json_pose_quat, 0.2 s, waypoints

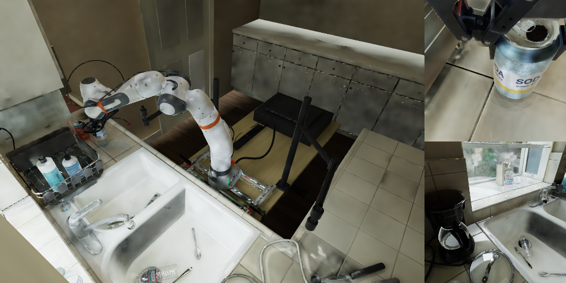R 352 -630 97, 7 -18 -98, -93 -35 0, 62. Camera 741 616 1001, -56 -51 -66, -67 74 0
{"arm": {"position": [0.352, -0.630, 0.097], "rotation": [0.057, 0.819, -0.565, 0.080], "gripper": 0.062}}

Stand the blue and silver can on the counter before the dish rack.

{"arm": {"position": [0.352, -0.635, 0.091], "rotation": [0.050, 0.821, -0.563, 0.075]}}
